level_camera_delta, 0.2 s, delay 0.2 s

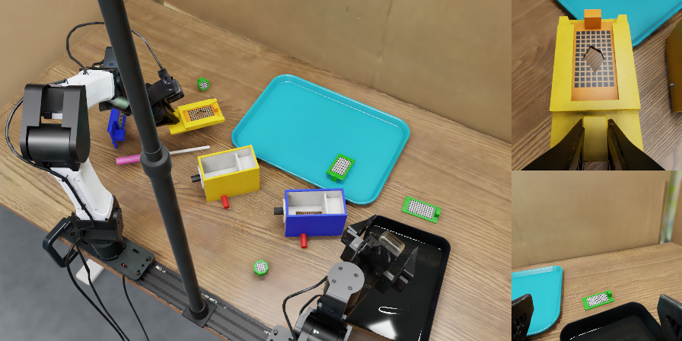R 250 862 436, 67 2 74, 74 9 -67, 90. L -208 948 802, 63 74 24, 33 2 -94, 16. Camera 1067, -1 83 56, 100 1 0

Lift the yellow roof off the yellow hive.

R500500500 L473507552505500495484
